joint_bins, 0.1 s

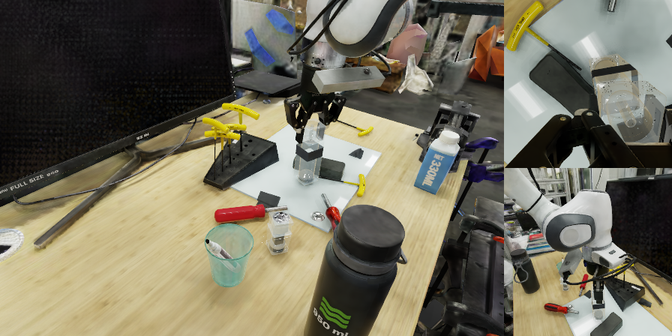R joints -4 18 0 -125 0 144 30, 558 -45 125, 0 0 -100, 57 82 0, 49. Camera 315 591 472, 44 -71 -55, -83 -56 6

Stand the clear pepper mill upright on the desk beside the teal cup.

128 122 128 129 128 121 128 23
